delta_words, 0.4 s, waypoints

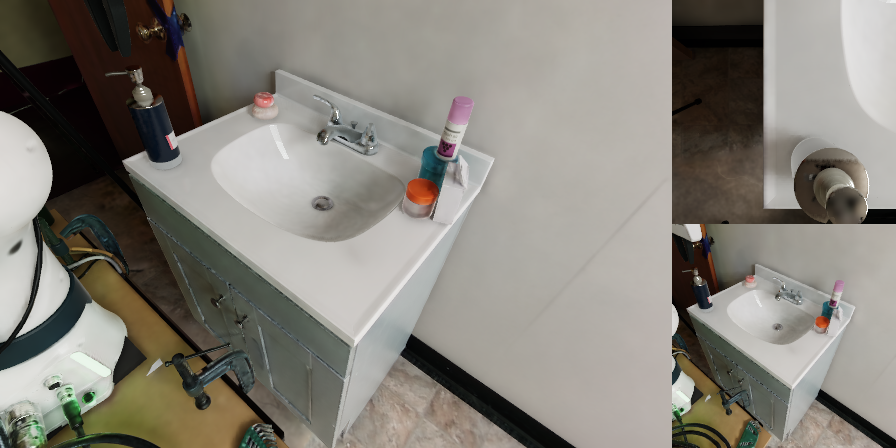R -347 215 605, -1 100 0, 79 1 -62, 30. Camera 453, 4 72 70, 100 -5 0

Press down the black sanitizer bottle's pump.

R left 6 near 10 tipright 1 open 1
